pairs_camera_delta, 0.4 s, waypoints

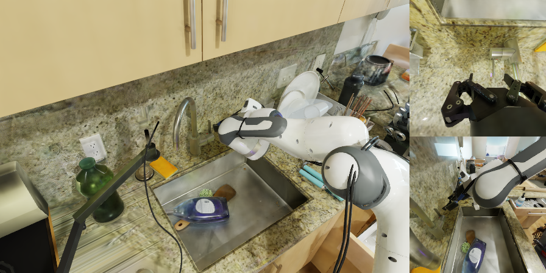R 77 -59 1126, -45 -2 89, -84 37 -41, 89. Camera 867, 0 -75 -67

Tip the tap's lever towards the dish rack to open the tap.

position x=-17 y=-2 z=+28 rotation rx=+0.0 ry=+0.1 rz=+0.1
